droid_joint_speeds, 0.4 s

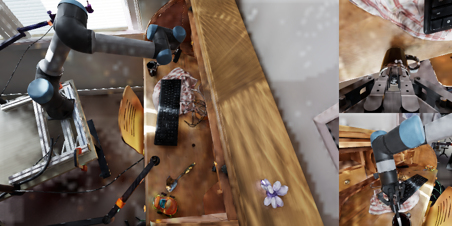R joints -174 -48 69 -86 -79 25, 620 246 118, -42 16 -89, -37 -93 1, 12. Camera 624 -592 1030, 4 46 -89, 100 -8 0

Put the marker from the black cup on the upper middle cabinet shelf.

[-0.02, -0.02, -0.19, 0.22, -0.01, -0.01, 1.00]
